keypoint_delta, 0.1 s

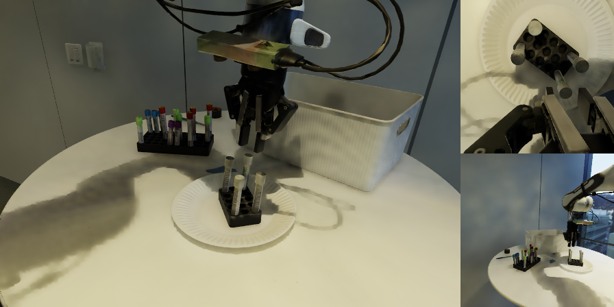R 44 223 508, -10 99 -3, -77 -6 64, 30. Camera 346, 1 44 90, 100 -3 0

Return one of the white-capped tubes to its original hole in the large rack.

R500507503498500500499499501
